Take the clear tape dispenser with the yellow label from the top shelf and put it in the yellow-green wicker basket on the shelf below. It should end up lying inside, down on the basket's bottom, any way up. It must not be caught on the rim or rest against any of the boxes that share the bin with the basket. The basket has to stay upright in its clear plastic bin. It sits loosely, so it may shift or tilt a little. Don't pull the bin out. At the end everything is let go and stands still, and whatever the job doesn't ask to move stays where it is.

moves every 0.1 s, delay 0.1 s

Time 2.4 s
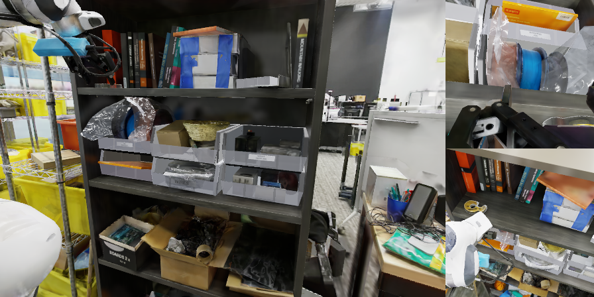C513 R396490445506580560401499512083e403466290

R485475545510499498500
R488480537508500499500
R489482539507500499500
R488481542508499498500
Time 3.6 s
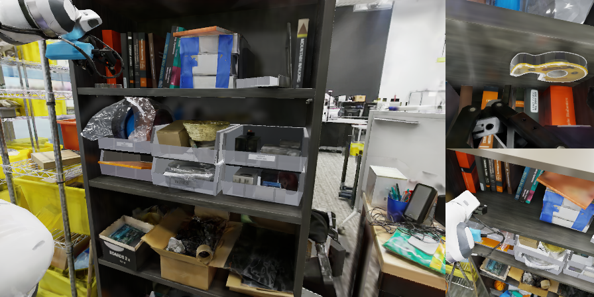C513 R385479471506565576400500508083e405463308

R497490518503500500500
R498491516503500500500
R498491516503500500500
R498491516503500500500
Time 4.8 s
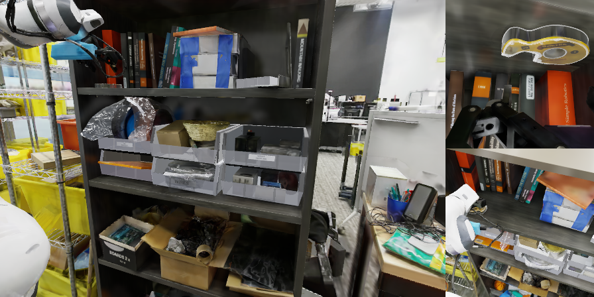C513 R384476478506562579400500508083e406463314

hold
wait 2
R496508508496501500500
R493514516492502500500
R493514516492502500500
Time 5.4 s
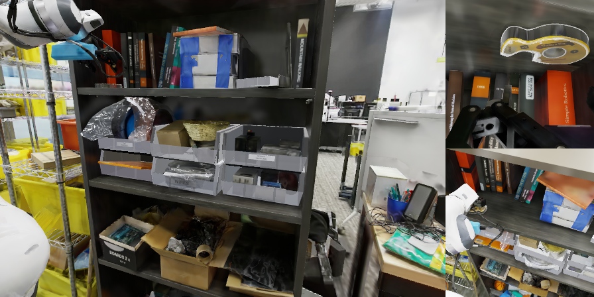C513 R383478479507563577400501509083e407463317

R494517517492501501500
R496517515493501502500
R496518512493501501500
R495516509494501501500
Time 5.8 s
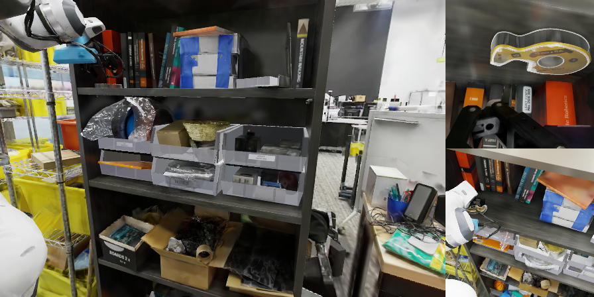C513 R382483483508568573401501510083e410464324

R495514505495500501500
R496513501496500500500
R498512499
R498512497
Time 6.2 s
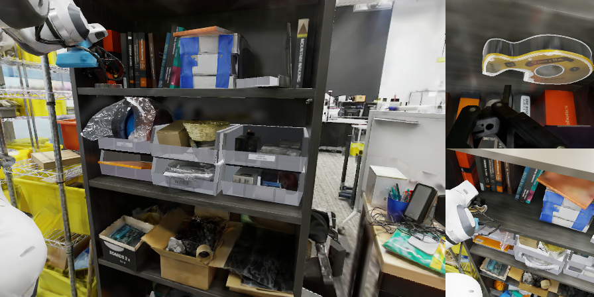C513 R381486485507570571401500510083e411465328

R498513497
R498514496
R498512496
R499511495
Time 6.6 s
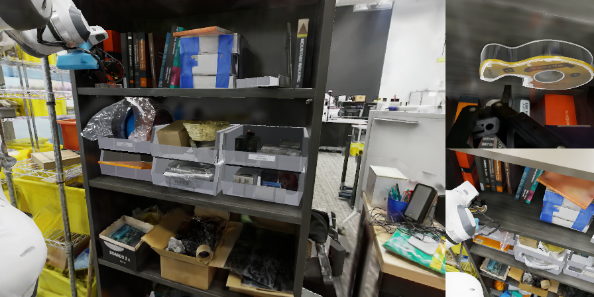C513 R381488486507570571401500510083e412465328

R499509495
R499508495
R499507495
R499507495
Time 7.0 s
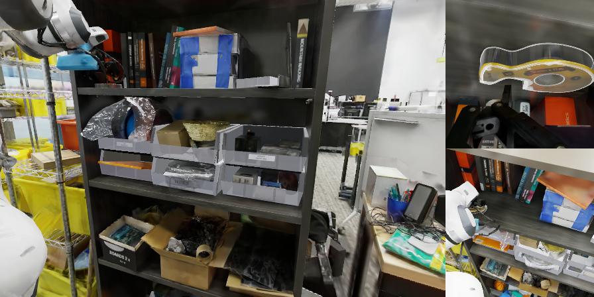C513 R381488486507570571401500510083e412465328

R499506495499500500460
R499504496500500500460
R499501496500500500460
R499499497500500500460
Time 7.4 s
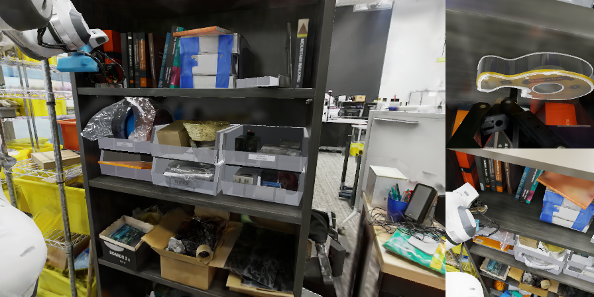C513 R381490485508571570401501510069e412465328

R499499498500500500460
R500499499500500501460
R500499499500500501460
hold
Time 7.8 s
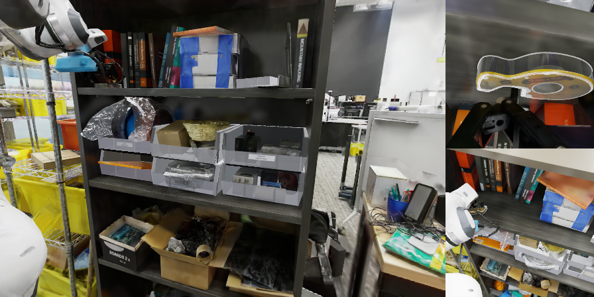C513 R381490485508571570401501511069e411464328

hold
hold
hold
hold
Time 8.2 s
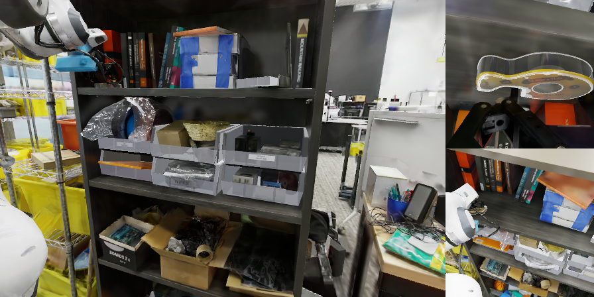C513 R381490484508571570401500511069e411464327

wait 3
R502488499
R504476497
R515475487501500499490
R525478477501501499490
R531486470
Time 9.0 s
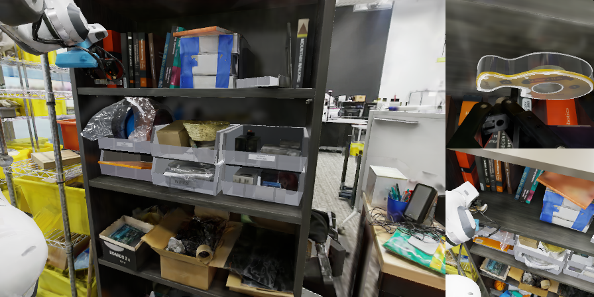C513 R383484483506570571401498511069e410464323

R535494465501502497490
R536499462501502497490
R535503462502502497490
R536505461502502497490
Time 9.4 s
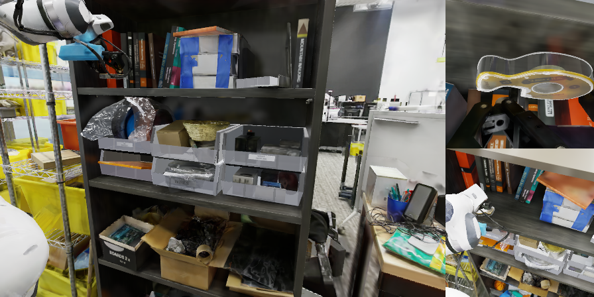C513 R394481474508569572401498513069e406463313

R535506461502501497490
R534506462501501497490
R534506462501501497490
R533506463501501497490
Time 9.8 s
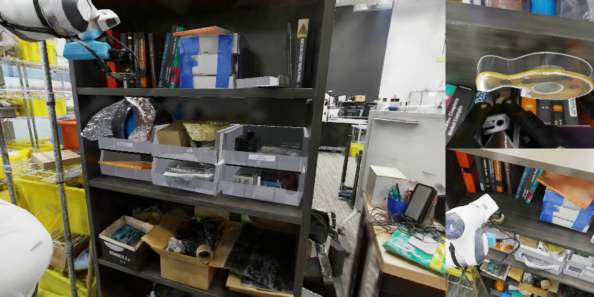C513 R406481463511567573401499516069e404464301

R531506464502500497490
R531507464502500497490
R531508464502500497490
R530508465
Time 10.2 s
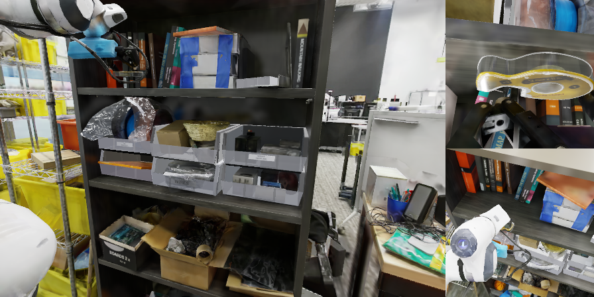C513 R417481453513565575402500518069e403466290

R531510467502500497490
R532512469503501497490
R531513472503501497490
R532517474503502497490
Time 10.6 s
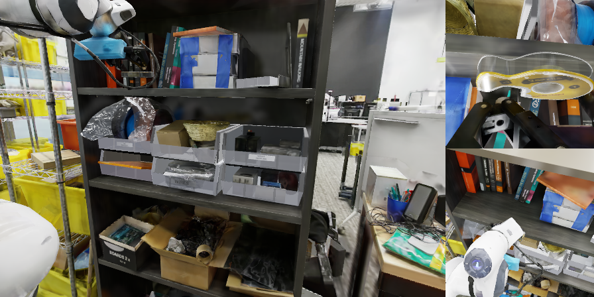C513 R429482444516562577402500520068e402469281

R532518476504502497490
R532519478504502496490
R533522480505502496490
R533524483506503496490
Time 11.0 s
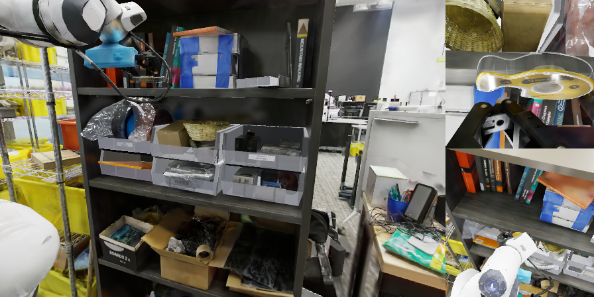C513 R441487437520558579403499525068e402472275

R533524485506503496490
R533526487506504495490
R533526488506504495490
R531525490506504495490
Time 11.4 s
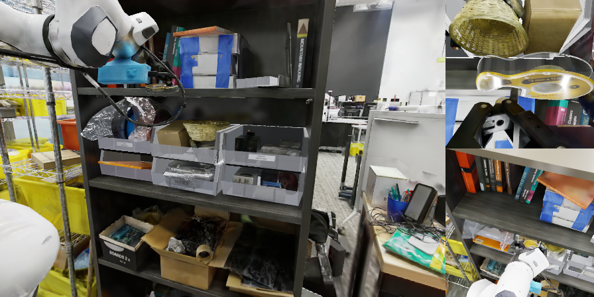C513 R453493432525551583405499530068e402474271

R523519493504503496490
R520516495503503496490
R517512497503502496490
R516510498502502495490
